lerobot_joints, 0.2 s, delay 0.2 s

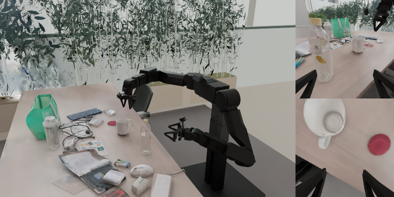R joints -91 49 89 -88 -91 -9 82, 625 -269 169, 15 9 -98, 49 -87 0, 61. L joints -1 -32 -15 127 37 -7 -23, 479 122 135, 77 -64 0, -64 -77 1, 99. Torso joints 140. Base. Camera 1133 1457 887, -34 -88 -34, -93 36 0
{"right_j1.pos": -91.4, "right_j2.pos": 49.4, "right_j3.pos": 89.0, "right_j4.pos": -88.3, "right_j5.pos": -90.6, "right_j6.pos": -9.3, "right_j7.pos": 82.2, "right_grip.pos": 61, "left_j1.pos": -1.4, "left_j2.pos": -32.1, "left_j3.pos": -14.7, "left_j4.pos": 127.1, "left_j5.pos": 36.7, "left_j6.pos": -6.9, "left_j7.pos": -22.6, "left_grip.pos": 99, "t1.pos": 140.0, "forward.pos": 0.0, "left.pos": 0.0, "turn_left.pos": 0.0}

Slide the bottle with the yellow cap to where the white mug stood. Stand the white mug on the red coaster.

{"right_j1.pos": -91.4, "right_j2.pos": 49.4, "right_j3.pos": 89.0, "right_j4.pos": -88.3, "right_j5.pos": -90.6, "right_j6.pos": -9.3, "right_j7.pos": 82.2, "right_grip.pos": 61, "left_j1.pos": -1.4, "left_j2.pos": -32.1, "left_j3.pos": -14.7, "left_j4.pos": 127.1, "left_j5.pos": 36.6, "left_j6.pos": -6.9, "left_j7.pos": -22.6, "left_grip.pos": 99, "t1.pos": 140.0, "forward.pos": 17.3, "left.pos": 8.0, "turn_left.pos": 0.0}
